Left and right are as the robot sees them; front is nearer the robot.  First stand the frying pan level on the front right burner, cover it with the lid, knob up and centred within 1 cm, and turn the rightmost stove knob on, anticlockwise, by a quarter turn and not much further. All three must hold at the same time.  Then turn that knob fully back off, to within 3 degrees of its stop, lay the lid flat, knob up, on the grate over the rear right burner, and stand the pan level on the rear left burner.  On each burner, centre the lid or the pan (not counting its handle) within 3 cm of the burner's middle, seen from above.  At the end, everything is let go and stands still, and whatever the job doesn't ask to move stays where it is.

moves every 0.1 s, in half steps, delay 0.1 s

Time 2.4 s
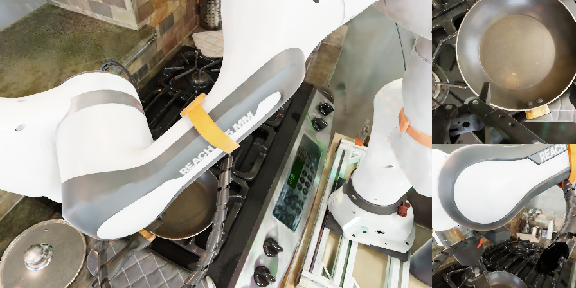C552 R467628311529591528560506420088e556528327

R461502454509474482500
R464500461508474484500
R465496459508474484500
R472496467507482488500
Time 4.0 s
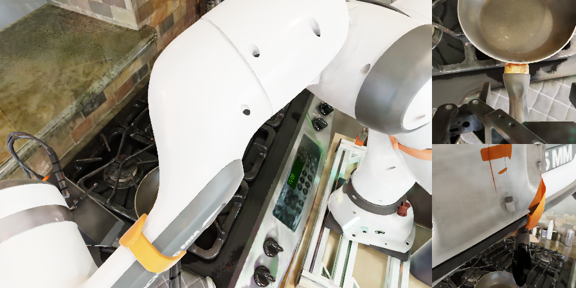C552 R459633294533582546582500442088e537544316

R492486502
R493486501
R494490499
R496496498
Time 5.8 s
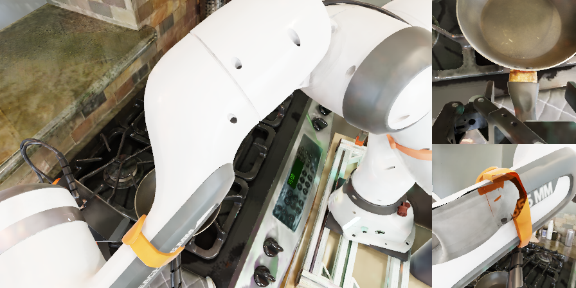C552 R460640299535580548582497443081e536546317

R516530525499504506500
R516524525501504507500
R516520522500504509500
R516518522500504509500
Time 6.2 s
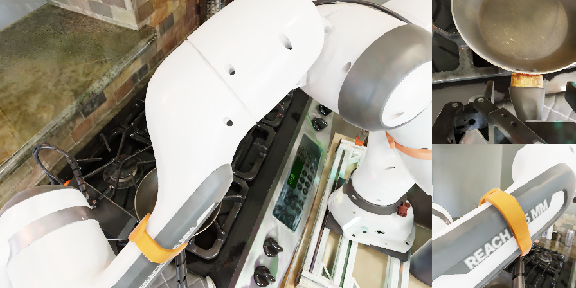C552 R461646301536580547582497443081e535546318

R516516522500504509500
R517516523501504507500
R517514523501506507500
R516514522500506509500
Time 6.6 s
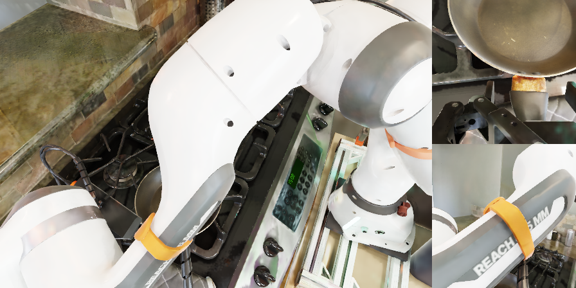C552 R462648302536580547582497443081e536545319

R512510520500506509500
R511506517500504509500
R510502515501504507500
R510500512501504507500
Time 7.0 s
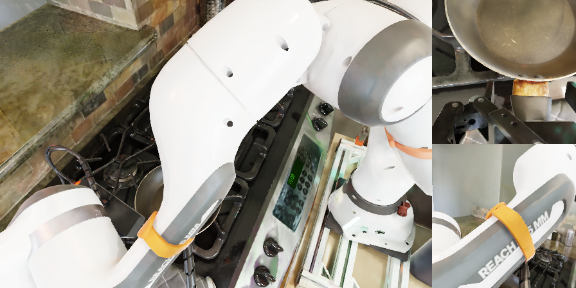C552 R463650303536581547582497443081e536545319

R510500512500504509500
R510500512500504509500
R511500513499504506500
R513500509
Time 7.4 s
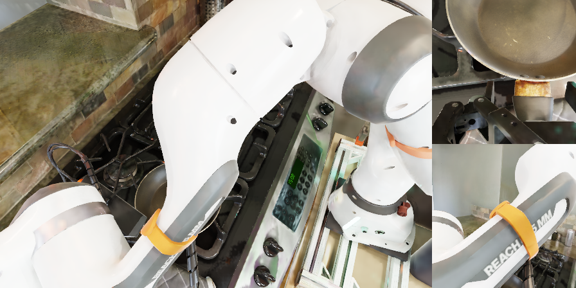C552 R463650304534582547582499442081e537544320

R511504506
R509506500
R505506496
R503504495
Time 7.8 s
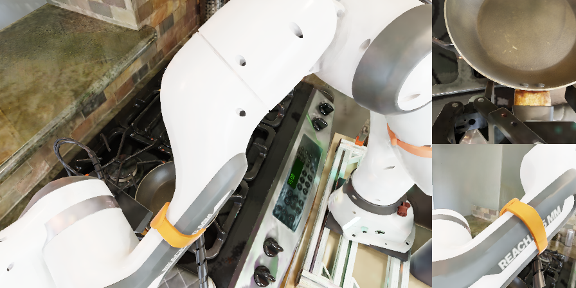C552 R464649305533582547581501442081e539542320

R498502495
R498500495
R498500495
R496500495
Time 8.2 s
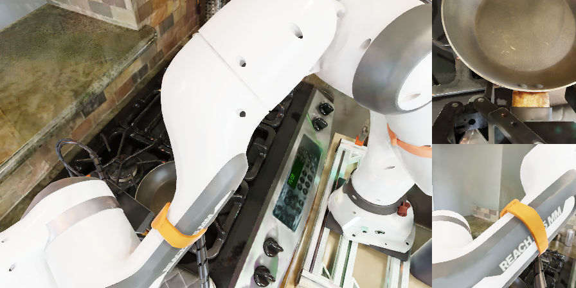C552 R465650305533582547581500442081e539542320

R495500497
R495500497
R495500497
R496500498
hold
